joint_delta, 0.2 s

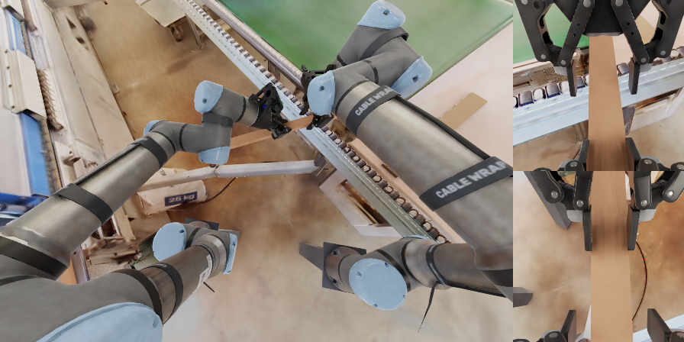R joints -60 -96 -99 -74 110 -86, 481 -78 254, -14 31 -94, 90 43 0, 65. L joints -91 -82 -128 -35 50 54, 448 -10 258, 30 -65 -70, -90 -43 0, 35. Camera 80 -4 773, 33 13 -94, 16 -98 -8

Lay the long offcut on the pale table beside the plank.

R501501494507500506461 L500500500500500500478
